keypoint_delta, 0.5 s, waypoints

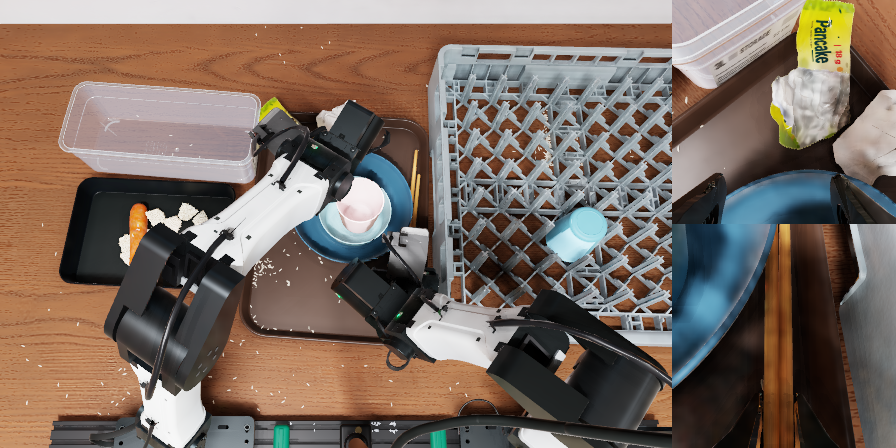R 115 894 249, 19 74 64, 98 -12 -15, 13. L -60 804 394, -28 81 52, 71 -19 68, 49. Camera 913, 0 94 34, 100 0 0

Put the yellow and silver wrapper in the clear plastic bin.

R476464472568492488539484492 L485490535531531463524525455
